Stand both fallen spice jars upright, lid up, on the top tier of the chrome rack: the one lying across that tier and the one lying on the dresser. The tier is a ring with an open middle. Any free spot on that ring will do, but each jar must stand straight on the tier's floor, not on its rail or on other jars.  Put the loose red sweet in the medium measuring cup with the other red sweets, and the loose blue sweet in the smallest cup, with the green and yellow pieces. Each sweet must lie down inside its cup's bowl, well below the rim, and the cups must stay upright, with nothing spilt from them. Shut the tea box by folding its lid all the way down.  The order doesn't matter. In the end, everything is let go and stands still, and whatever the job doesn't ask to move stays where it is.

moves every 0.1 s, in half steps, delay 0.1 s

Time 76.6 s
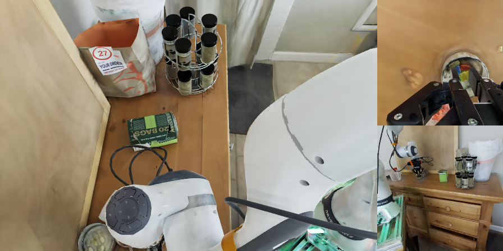C562 R484690269500600500532499405020e575552287

R498506499
R500506500
R500504500
hold
hold
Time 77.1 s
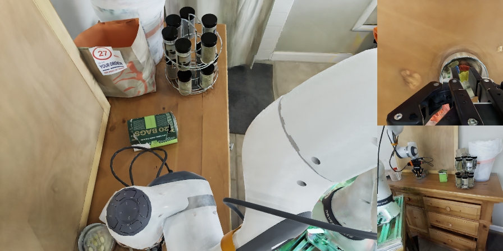C562 R484691269501600499532499405020e575552287

R497464501
R497432501
R501400503
R512378503
R523368502499498497540
R533368504499496497540
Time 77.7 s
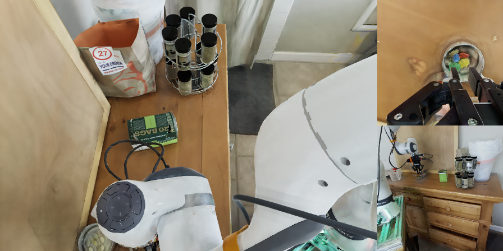C562 R482681269499600499531500405021e580550285

R533404504500496496540
R530440501498494495540
R524472499498494495539
R520490497496496494529
R519494497496496494520
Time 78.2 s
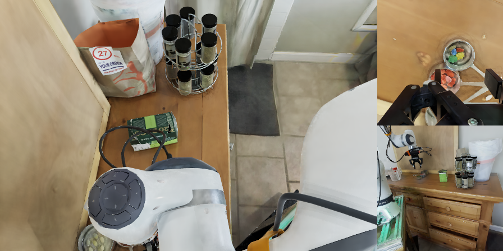C562 R483667270499600501531501405065e591547281

R517494496495496496510
R514494497497496497500
R510492497
R506494500
R504494500
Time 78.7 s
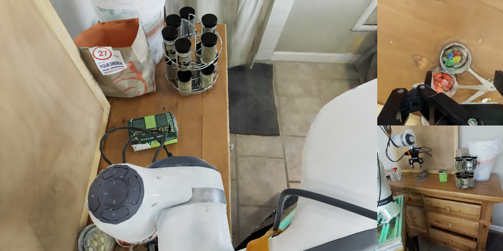C562 R485667270501600499532499405081e591547281

hold
hold
hold
R502504501
R502504501
hold
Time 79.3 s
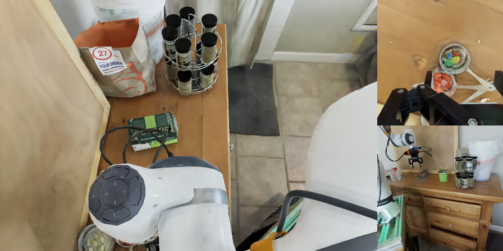C562 R486666269501600499533499405081e592547280

hold
hold
hold
hold
hold
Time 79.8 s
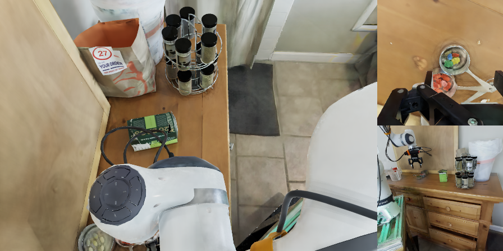C562 R486666269501600499533499405081e592547280

hold
hold
hold
hold
hold
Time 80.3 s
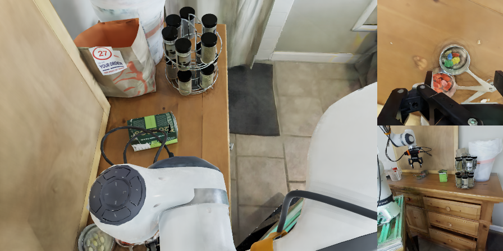C562 R486666269501600499533499405081e592547280

hold
hold
hold
hold
hold
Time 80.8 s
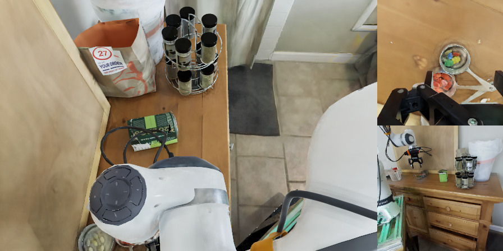C562 R486666269501600499533499405081e592547280

done
